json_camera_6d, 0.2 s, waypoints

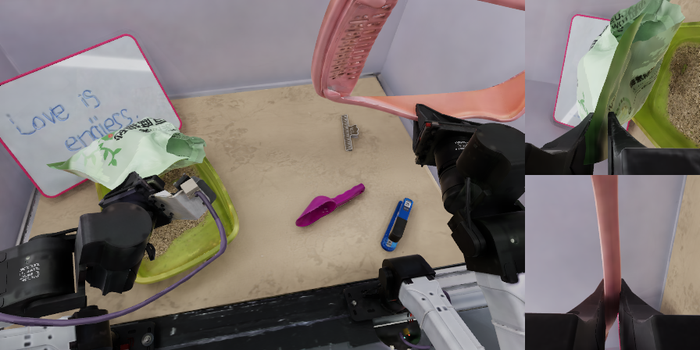R 278 -106 541, 24 -72 66, 4 68 73, 8. L -209 7 532, 4 -68 73, 46 66 59, 11. Camera 749, 0 -57 -82
{"right": {"position": [0.278, -0.106, 0.541], "rotation": [0.971, 0.147, -0.189, 0.039, 0.683, 0.729], "gripper": 0.008}, "left": {"position": [-0.209, 0.007, 0.532], "rotation": [0.886, -0.316, -0.339, 0.461, 0.662, 0.591], "gripper": 0.011}}

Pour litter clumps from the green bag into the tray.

{"right": {"position": [0.278, -0.107, 0.540], "rotation": [0.970, 0.151, -0.193, 0.039, 0.684, 0.728], "gripper": 0.001}, "left": {"position": [-0.229, 0.015, 0.540], "rotation": [0.953, -0.252, -0.167, 0.297, 0.684, 0.666], "gripper": 0.000}}
